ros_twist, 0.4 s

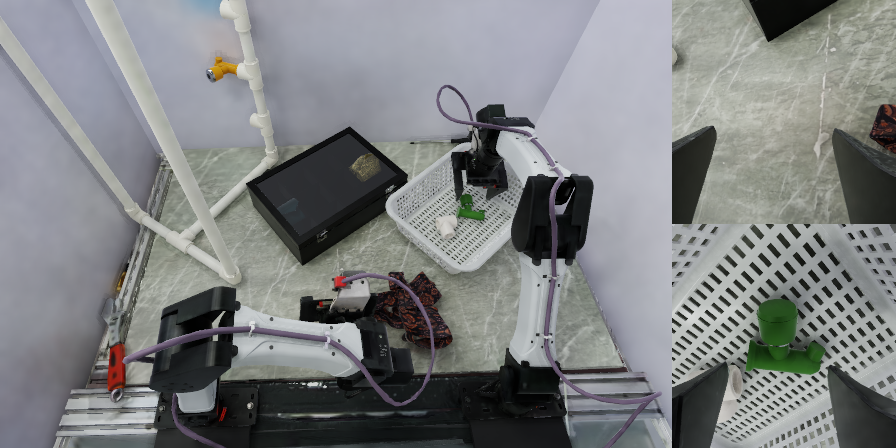R 483 -323 70, 28 -3 -96, -5 -100 1, 75. L 158 56 130, 91 20 -37, 13 -97 -21, 88. Camera -141 32 851, 57 0 -82, -2 -100 -2

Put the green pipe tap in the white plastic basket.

right_twist: {linear: {x: -0.002, y: 0.002, z: 0.025}, angular: {x: 0.00, y: 0.00, z: 0.00}}
right_gripper: {position: 0.075}
left_twist: {linear: {x: 0.000, y: 0.000, z: 0.000}, angular: {x: 0.00, y: 0.00, z: 0.00}}
left_gripper: {position: 0.088}
